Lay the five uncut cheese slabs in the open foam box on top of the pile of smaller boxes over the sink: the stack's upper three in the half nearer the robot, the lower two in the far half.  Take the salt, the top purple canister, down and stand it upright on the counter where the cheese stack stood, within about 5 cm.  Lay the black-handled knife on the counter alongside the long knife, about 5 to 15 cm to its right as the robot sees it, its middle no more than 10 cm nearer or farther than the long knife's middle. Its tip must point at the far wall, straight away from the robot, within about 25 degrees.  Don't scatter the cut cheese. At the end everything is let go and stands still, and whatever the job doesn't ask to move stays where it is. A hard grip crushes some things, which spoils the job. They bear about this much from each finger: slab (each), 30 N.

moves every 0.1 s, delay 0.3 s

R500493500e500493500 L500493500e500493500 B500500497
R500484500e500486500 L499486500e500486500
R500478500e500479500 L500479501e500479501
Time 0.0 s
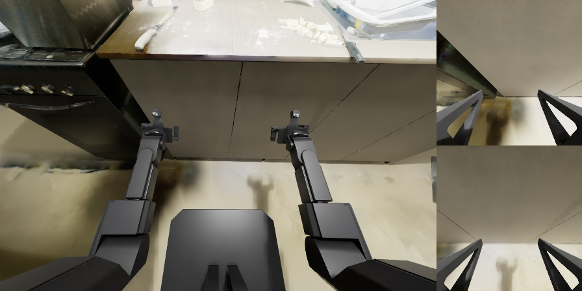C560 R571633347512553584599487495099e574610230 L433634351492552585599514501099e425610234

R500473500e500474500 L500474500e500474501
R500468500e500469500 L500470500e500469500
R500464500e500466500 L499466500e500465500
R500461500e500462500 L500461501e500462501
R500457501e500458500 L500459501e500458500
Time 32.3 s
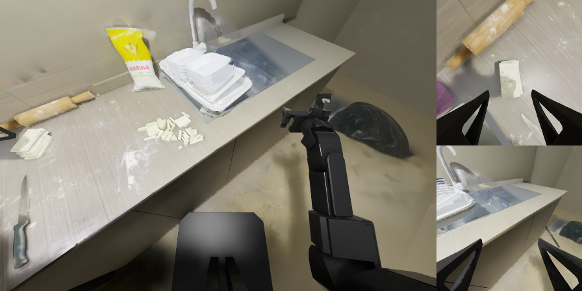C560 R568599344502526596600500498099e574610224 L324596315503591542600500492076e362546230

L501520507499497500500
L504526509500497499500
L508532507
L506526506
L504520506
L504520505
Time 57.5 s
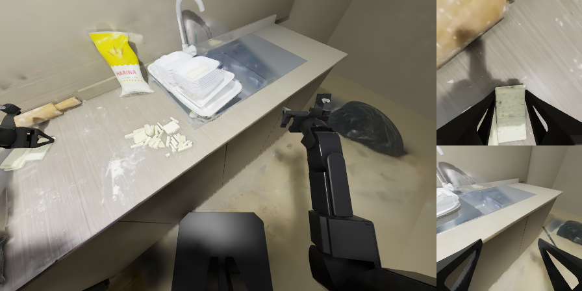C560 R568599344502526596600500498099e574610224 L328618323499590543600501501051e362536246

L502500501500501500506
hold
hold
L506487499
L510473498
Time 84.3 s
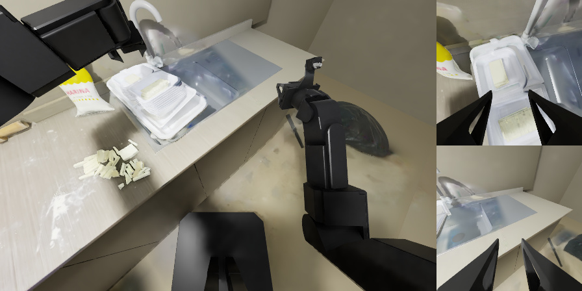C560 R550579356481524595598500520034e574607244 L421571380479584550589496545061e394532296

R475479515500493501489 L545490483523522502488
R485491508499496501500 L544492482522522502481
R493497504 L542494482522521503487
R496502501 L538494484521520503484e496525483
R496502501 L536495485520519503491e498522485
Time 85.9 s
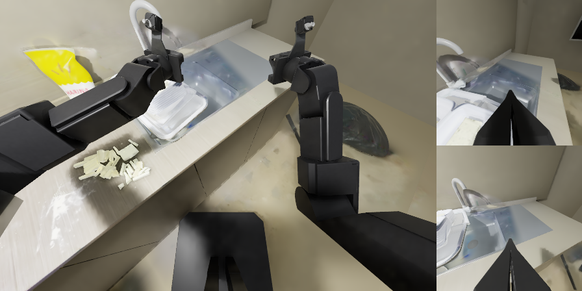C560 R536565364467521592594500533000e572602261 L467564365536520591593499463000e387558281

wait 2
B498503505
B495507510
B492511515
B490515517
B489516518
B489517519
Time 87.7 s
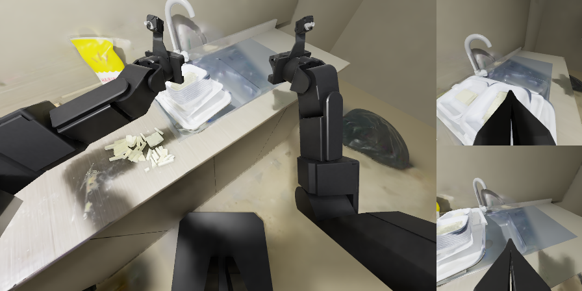C560 R536565364467521592594500533000e572602261 L468565365536521591593500463000e387558281

B489516518
B489516518
B489516518
B489517518
B489517518
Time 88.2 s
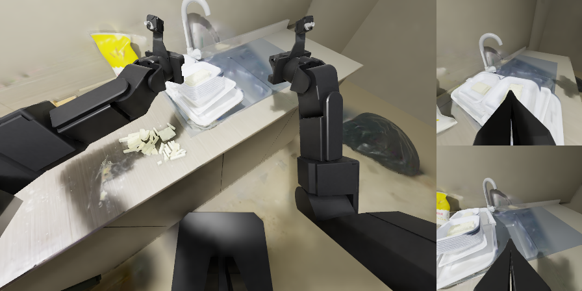C560 R536565364467521592594500533000e572602261 L468565365536521591593500463000e387558281

B489517518
B489517518
B489517518
B489516518
B490517518
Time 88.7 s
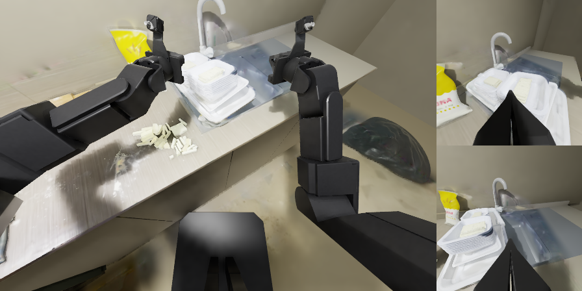C560 R536565364467521592594500533000e572602261 L468565365536521591593500463000e387558281

B492518518
B493519518
B494520518
B495520518
B495520518
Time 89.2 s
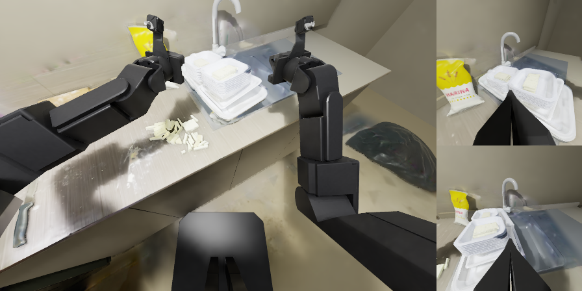C560 R536565364467521592594500533000e572602261 L468565365536521591593500463000e387558281

B495520518
B496520518
B496520518
B496520518
B496520518
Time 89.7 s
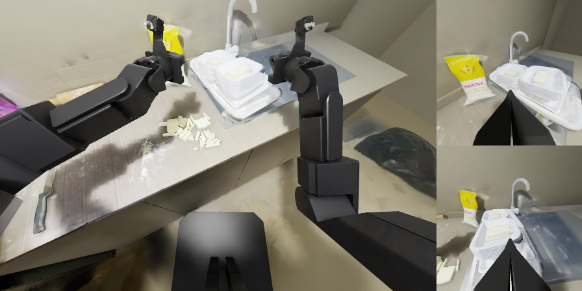C560 R536565364467521592594500533000e572602261 L468565365536521591593500463000e387558281

B496520518
B496520518
B495520518
B495520518
B495520518
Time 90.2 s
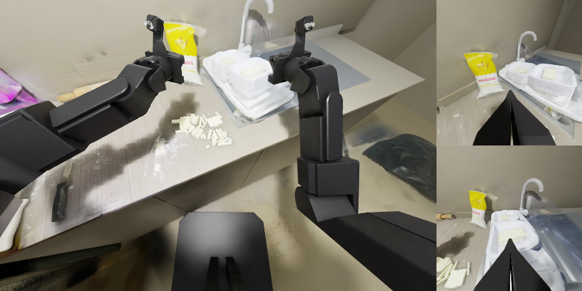C560 R536565364467521592594500533000e572602261 L468565365536521591593500463000e387558281

B496520518
B496520518
B496520518
B496520518
B496520518
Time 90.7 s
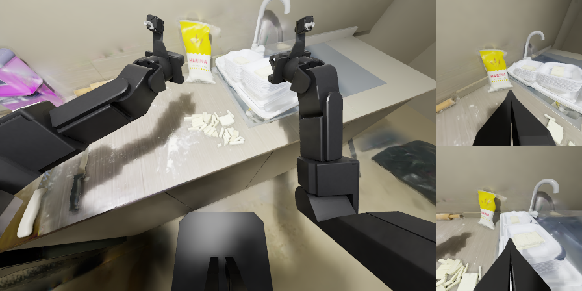C560 R536565364467521592594500533000e572602261 L468565365536521591593500463000e387558281

B496520518
B496520518
B496520518
B496520518
B497520518
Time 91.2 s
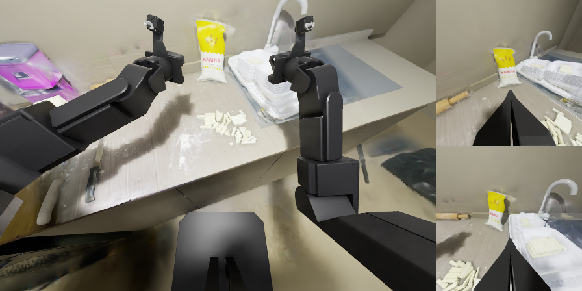C560 R536565364467521592594500533000e572602261 L468565365536521591593500463000e387558281

B497520518
B498520518
B498520518
B499520518
B499520518
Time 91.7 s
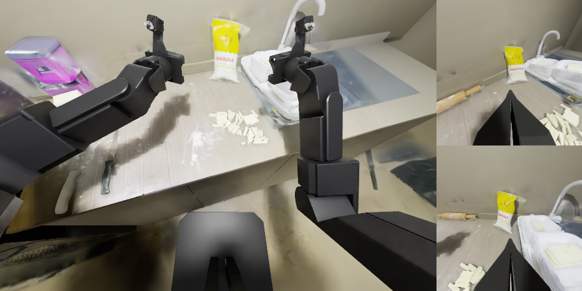C560 R536565364467521592594500533000e572602261 L468565365536521591593500463000e387558281

B499521518
B499521518
B499521518
B499520518
B499520518
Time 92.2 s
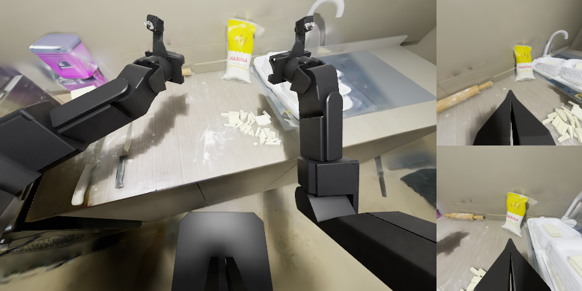C560 R536565364467521592594500533000e572602261 L468565365536521591593500463000e387558281

B499520518
B499520518
B499520518
B499520518
B499520518
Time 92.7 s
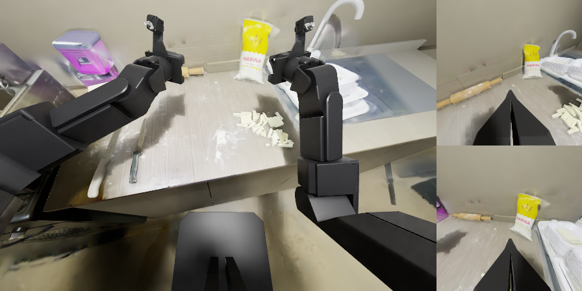C560 R536565364467521592594500533000e572602261 L468565365536521591593500463000e387558281

B499520518
B500520518
B500520518
B500520518
B499520518
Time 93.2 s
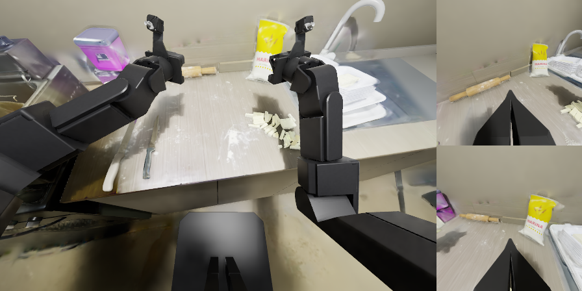C560 R536565364467521592594500533000e572602261 L468565365536521591593500463000e387558281

B499520518
B499520518
B499520518
B499521518
B500521518
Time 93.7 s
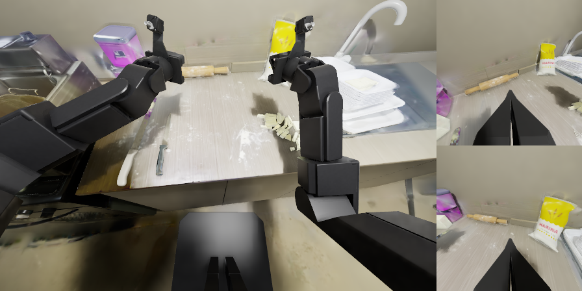C560 R536565364467521592594500533000e572602261 L468565365536521591593500463000e387558281

B501521518
B503520518
B503520518
B503520518
B503520518
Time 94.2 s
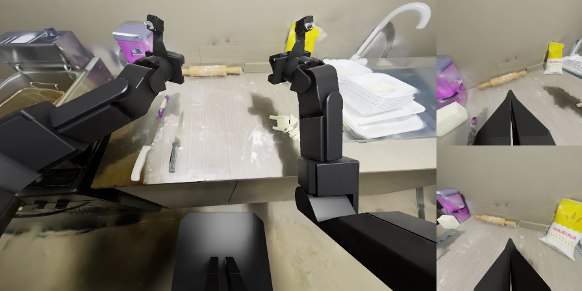C560 R536565364467521592594500533000e572602261 L468565365536521591593500463000e387558281

B503520518
B504520518
B504520518
B504520518
B503520518
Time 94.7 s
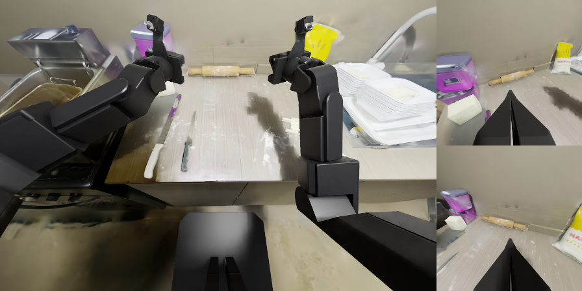C560 R536565364467521592594500533000e572602261 L468565365536521591593500463000e387558281

B503520518
B503520518
B503520518
B503520518
B504520518
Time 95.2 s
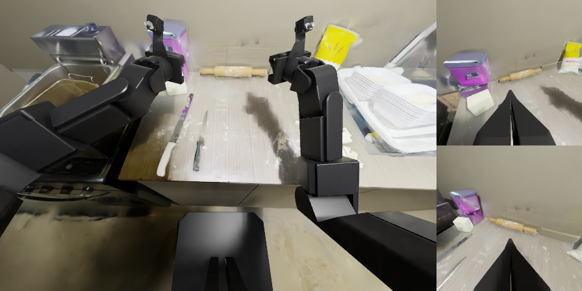C560 R536565364467521592594500533000e572602261 L468565365536521591593500463000e387558281

B504520518
B504520518
B503520518
B503520518
B503520518
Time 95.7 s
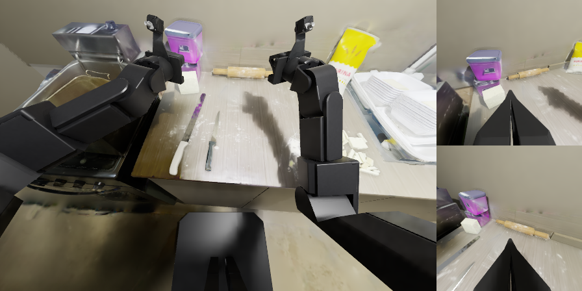C560 R536565364467521592594500533000e572602261 L468565365536521591593500463000e387558281

B503520518
B504520518
B504520518
B504520518
B503515513
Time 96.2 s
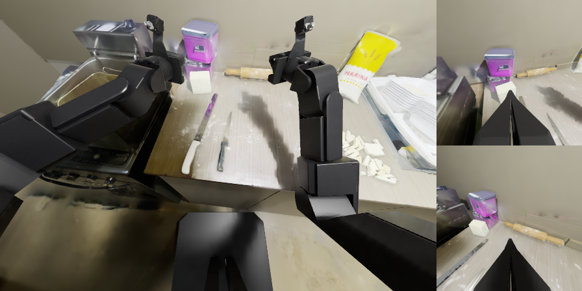C560 R536565364467521592594500533000e572602261 L468565365536521591593500463000e387558281

B502510508
B501506504
hold
hold
hold
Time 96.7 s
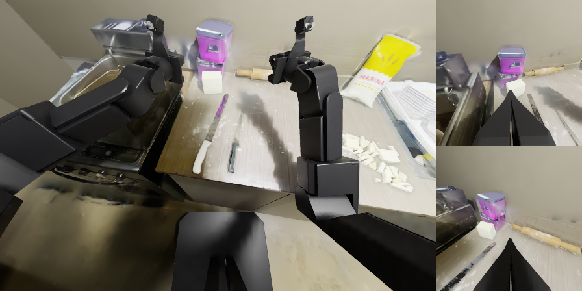C560 R536565364467521592594500533000e572602261 L468565365536521591593500463000e387558281

hold
R493502513 L500502512
R485505525500499500500 L501506524
R475510541 L499511541
R471513549 L505509550
R468517552498499500500 L504510554
R468518551 L501513554499497499500
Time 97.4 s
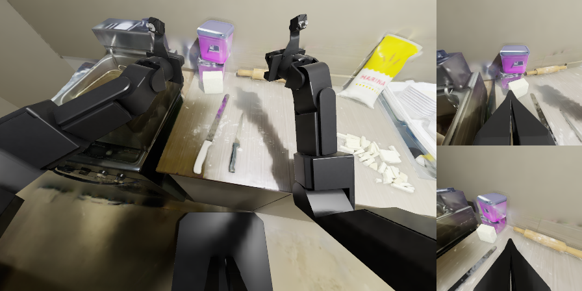C560 R533565370467519592594500534000e570600265 L467567370537521590593501462000e389558282

R476519542496499498500 L499512544499497500500e527504519
R481516533497499498500 L501510534e523504516
R493511518 L501502520
R498509506497500499500 L500499510
R500504501 L503492504
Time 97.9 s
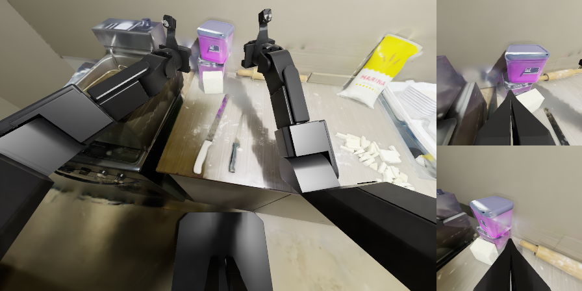C560 R519569393465518592593501536000e561592281 L469573392537521591593502462000e399558292

L505491503
L505492503
L505492503
L505494502
L503496501
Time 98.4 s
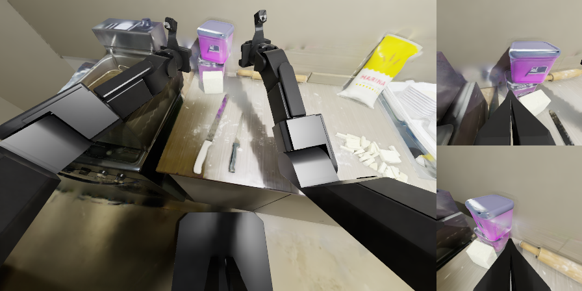C560 R518571396465520591593501536000e560590284 L468575395535523591593501464000e402559293

hold
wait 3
R498500511 L504500512
R495502523 L507501524
R494503534 L506501536
R495505537 L502503539
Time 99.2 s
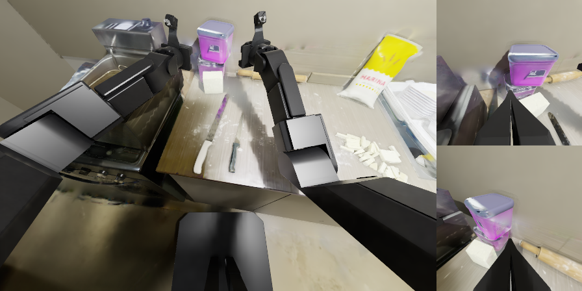C560 R518572396465521591593501536000e560588285 L469574396536521591593501463000e403558294

R497508536 L495506539499497501500
R498510534497501498500 L493508537498496501500
R493510522497500498500 L498510524498497502500
R488509510 L504509512498498502500
R485507502 L510508503
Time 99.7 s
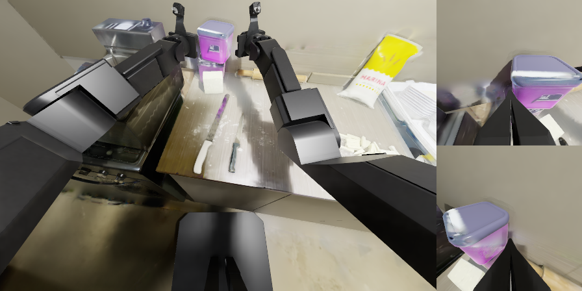C560 R516570413465518592593500536000e558577296 L473571413537519591593499462000e415553303

R484507500 L513506501
R485501500 L516503500
R485498501e497492505 L516503500
R486498499e499493504 L515503498
R488498498 L515503497500503502500
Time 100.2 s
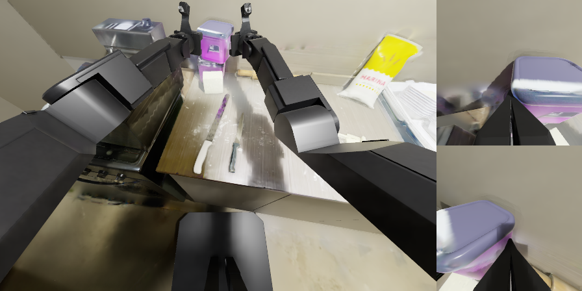C560 R511573417465522591594500535000e554570301 L476573418535520592594498465000e423551307

R491498497 L517502495500504502500
R491498497 L518502495500504502500e506505500
R491498497 L518502495501504502500e506505500
R491498497 L518500495501503498500
R492498498 L518501495500503499500
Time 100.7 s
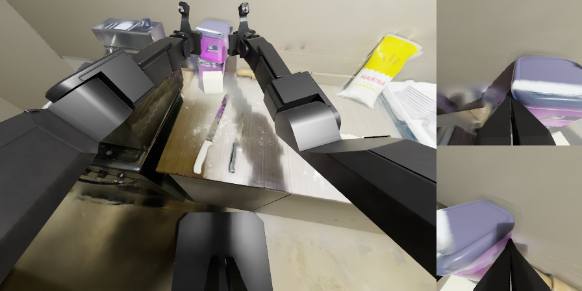C560 R510573418467522592594499534000e554568302 L475573419532521592595500467000e424550307

R492499498 L517500495500503500500
R492498498 L517500495500504500500
R492498498 L517500495500504500500
R492498498 L517500495500504500500
R491498498 L517500495500504500500
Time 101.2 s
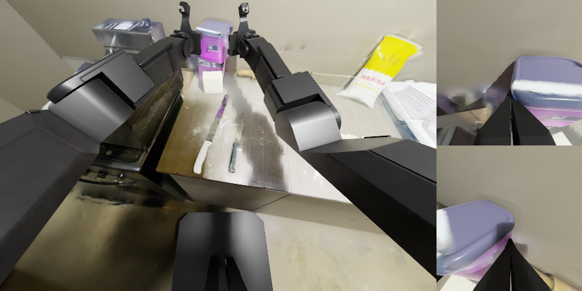C560 R510573418467522592594500534000e554568302 L475573419531521593595501468000e424551307

R491498498 L517499495500504500500
R492488496 L516490494500503500500
R493478495 L515480492500504500500
R498471491 L518471489502505499500
R499463487504498503500 L517466487503504499500
R510468480505499503500 L528472481503504500500
R520478474505500503500 L538479475504505500500
R529487469504501502500 L547488469503507500500
R532491468504501502500e529526475 L550497466502507500500
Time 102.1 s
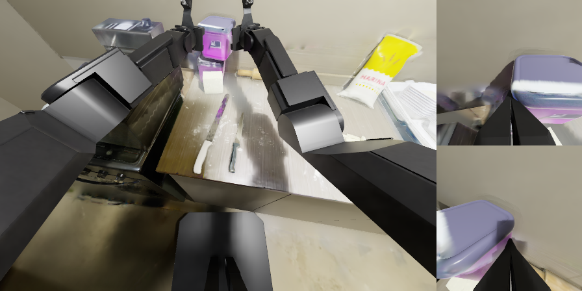C560 R513568415467526591594499534000e557570300 L478568416531524592595499468000e423551307

R535486469505501502500e530522475 L552499467502506501500
R537485469504502499500 L555497466502507501500
R535484468505501501500 L553496466502507501500e518518497
R533486467505501501500 L550498467502506500500e520519497
R532496469504501501500 L549509468500506498500
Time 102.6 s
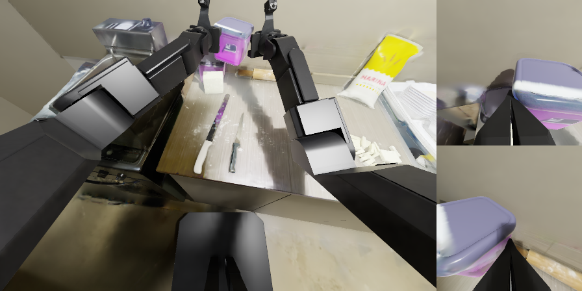C560 R529568401470525592595500531000e569582288 L495565404535522591594499465000e425556306

R528503471504500501500 L546514470501506500500
R521516477503500500500 L538525475501505501500
R516525481 L533535478501504501500
R510532485 L527542482500503501500
R508534486 L525544485500503502500
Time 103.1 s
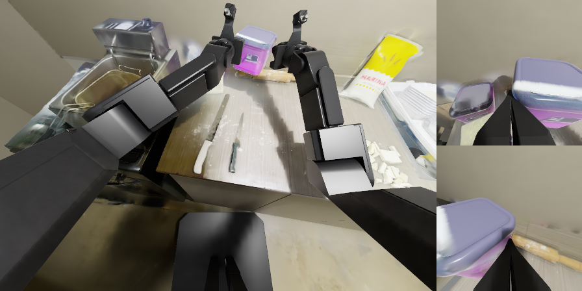C560 R547571388474523594596500527000e580591275 L513569392539521590592499460000e433563304

R506532490500499501500 L523539487500503502500
R504528492 L521534488500504502500e516519489
R500519494 L517524490500504501500e513515491
R497513495 L514519491
R495509497 L512512493
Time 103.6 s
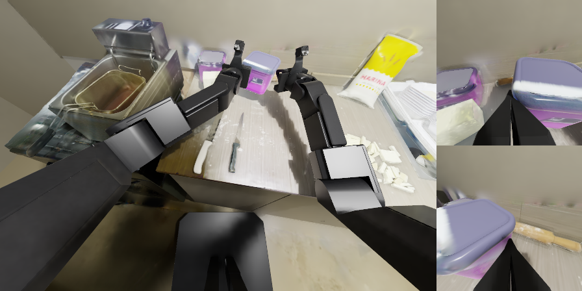C560 R555589383475522594597500526000e584596264 L521587387540521589591500459000e440572300

R495509498 L513510494
R495512497 L512512494
R494514497 L511515494
R493515496 L510515494
R493514497 L510514494
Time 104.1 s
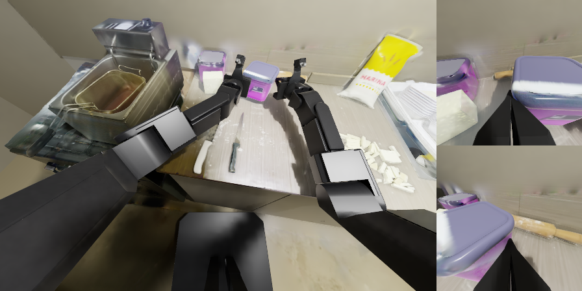C560 R556596382475521594597501526000e585597262 L522596386541521589591500458000e443576298

R492508497 L509508494
R491504497 L509504494
R491503497 L508504494
R491503497 L508504494
R491503497 L508504494
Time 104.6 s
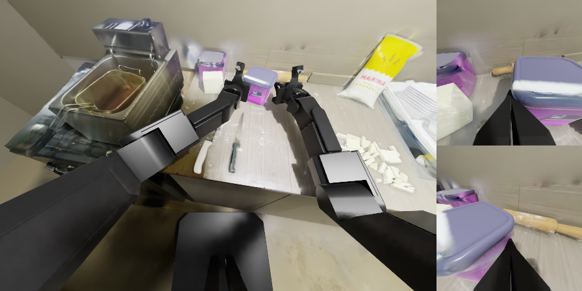C560 R557601382475521595597501525000e585597261 L523601386541520589591500458000e445577297

R491502497 L508504494
R491502497 L508504494
R491502497 L508504494
R491503497 L508504494
R491502497 L508504494
R491502497 L508504494
R491502497 L508504494
R491502497 L508504494
R499502496 L500504495
R508502495 L491504495
R515502495 L484503496
R522503496 L476503498
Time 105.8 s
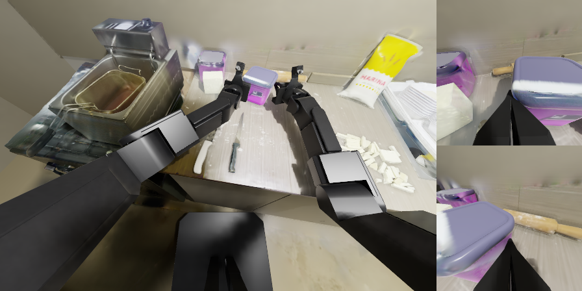C560 R557601382475521594597501526000e585597261 L523601386541520589591500458000e444577297

R522502498 L478503501
R520502499500504499500 L480504503501498502500
R518500486500504500500 L479505491500497503500
R518498473499503500500 L476503478500497503500
R517492456 L475498462501498503500
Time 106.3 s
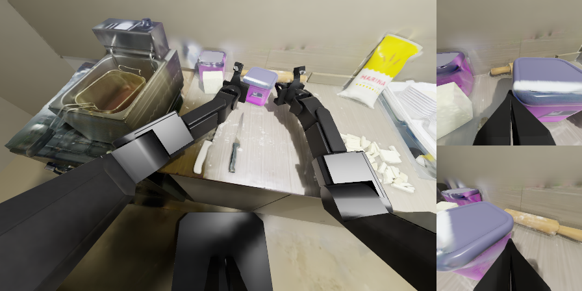C560 R557601381470520593595500531000e588597259 L522600384546519587589498454000e440578296

R519483451502503499500 L476497454
R516473450503503499525 L482488450501501501525
R513470451503502499525 L483483451501501501525e471515475
R511469460504501499534 L483482461502500501534e477511479
R512475468503502498518 L484488470501499500519
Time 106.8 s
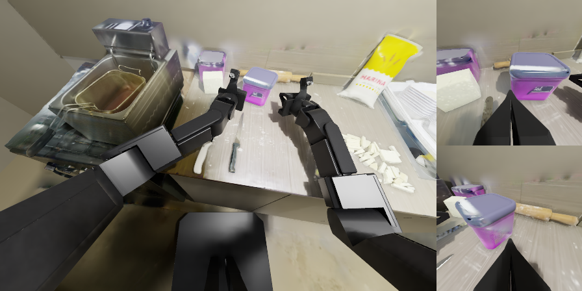C560 R559601364471523593596502529003e590601245 L517598369543521588590498456003e432584289

R512483484502502499509 L483492488502498502509
R511489493 L484500498501498503500
R514494499 L485506503501498504500
R514495499500503499500 L485506503501498504500
R513495499500503499500 L484506504501497504500
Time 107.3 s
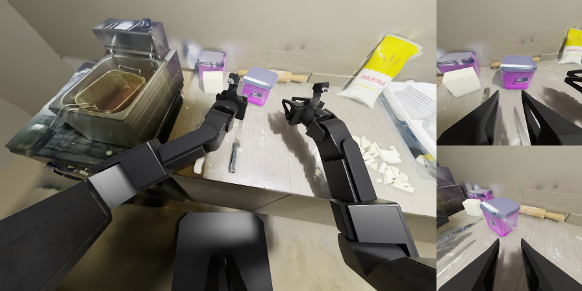C560 R559593349471521593595501530038e592602232 L516590353546520587589497454039e425588283

R512494499 L484506504501497503500
R509497499 L488505502
R505499499 L493504501
R503500499 L496501501
L497500501
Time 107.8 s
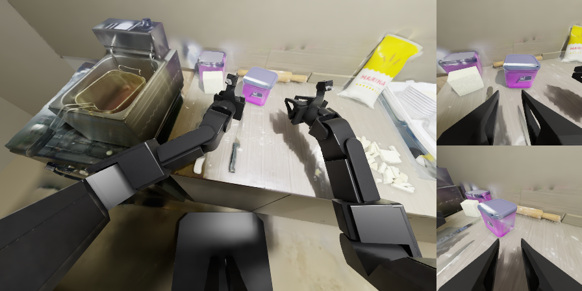C560 R561592349472521594596500528038e593602231 L513591354544520588589499455039e424587283

L498500501
hold
hold
hold
hold
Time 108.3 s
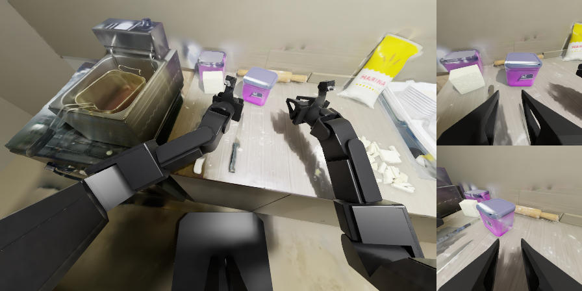C560 R562592349473521594596500527038e593602231 L512592354543521588590500456039e423588282

hold
hold
hold
hold
hold
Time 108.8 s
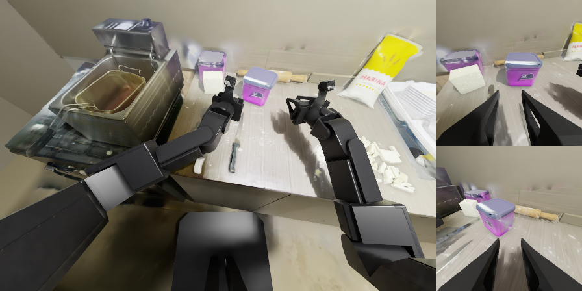C560 R562592349473521594596500527038e594602231 L512592354543521588590500456039e423588282

hold
hold
hold
hold
hold
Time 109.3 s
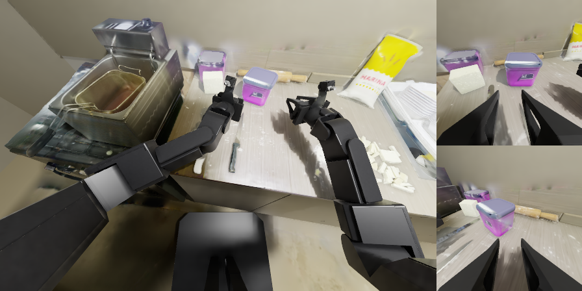C560 R562592349473521594596500527038e594602231 L512592354543521588590500456039e423588282

done
